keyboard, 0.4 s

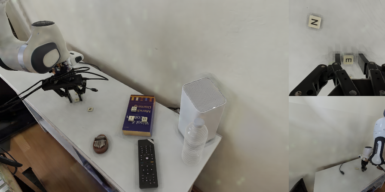R -336 578 592, 0 100 1, -98 0 -20, 36. Camera 595, -3 70 72, 100 5 0

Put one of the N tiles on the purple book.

> a7 r12 w35
